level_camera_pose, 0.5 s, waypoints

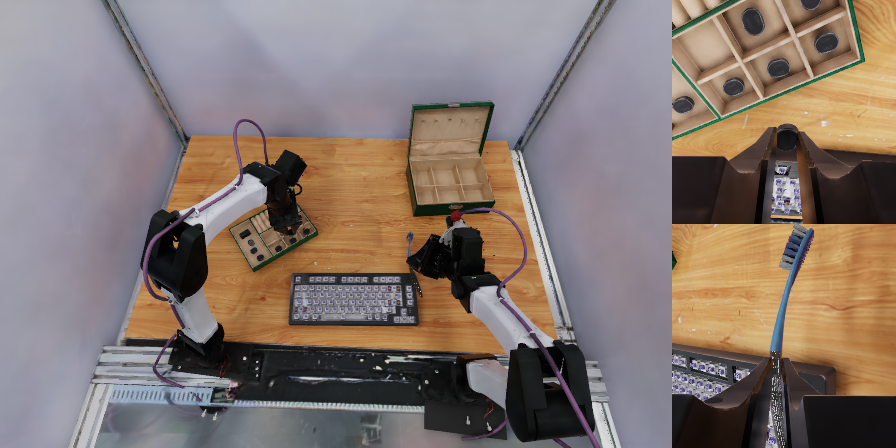R 177 872 409, -40 60 69, 83 56 -1, 9. L -146 856 495, 3 97 25, 98 -7 17, 15. Camera 954, -2 86 51, 100 3 0
R544718352460560569583556499009 L464714374503597525598493517015

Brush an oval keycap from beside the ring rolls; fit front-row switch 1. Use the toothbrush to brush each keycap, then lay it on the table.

R536703361440535572564575516000 L477703372520593530598482491000
